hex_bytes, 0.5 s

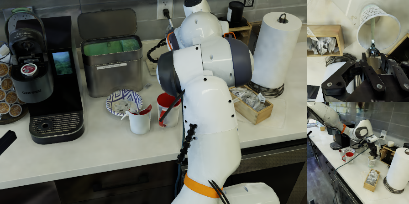R 251 827 1175, 35 90 25, -55 -2 83, 34. Camera 974, 0 66 75, 100 0 0

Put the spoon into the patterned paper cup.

80A7FE823800800800FFF
